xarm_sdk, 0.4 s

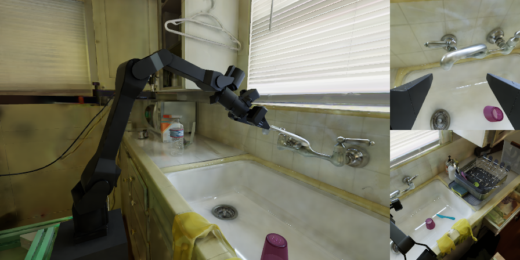R 550 48 206, 79 -17 -59, -21 -98 1, 86. Camera 35 -457 310, 44 88 -18, 89 -45 1
arm.set_servo_cartesian([550.2, 47.8, 206.0, 179.2, -54.0, -11.5])
arm.set_gripper_position(850)

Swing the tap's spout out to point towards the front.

arm.set_servo_cartesian([602.6, 43.0, 185.1, 178.9, -54.1, -11.1])
